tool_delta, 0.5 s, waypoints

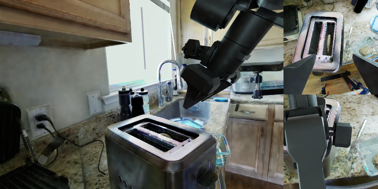R 124 87 357, -40 82 40, 70 0 72, 78. Camera 367, -1 18 98, 100 6 0

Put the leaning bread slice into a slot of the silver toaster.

R497502495500500499508
